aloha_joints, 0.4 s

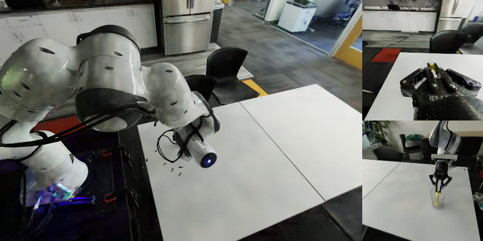R joints -29 53 22 -114 59 129 23, 516 133 131, 1 88 -47, 100 -1 0, 18. Camera 295 -441 849, 25 64 -72, 94 -35 1
[-0.511, 0.923, 0.390, -1.989, 1.034, 2.252, 0.408, 0.20]

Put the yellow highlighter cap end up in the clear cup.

[-0.492, 0.922, 0.377, -1.987, 1.027, 2.274, 0.408, 0.00]
